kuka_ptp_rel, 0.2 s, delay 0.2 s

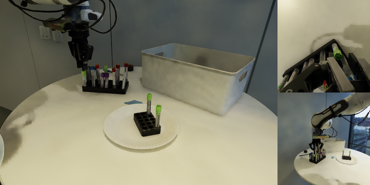R joints 10 -2 3 -120 -1 118 32, 520 125 110, -1 1 -100, 33 95 1, 30. Camera -57 -355 346, 83 34 -44, 39 -92 3

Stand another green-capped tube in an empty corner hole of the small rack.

PTP_REL {A1 -0.08, A2 -0.02, A3 0.07, A4 -0.02, A5 0.00, A6 0.00, A7 -0.02}
GRIP(29.7)
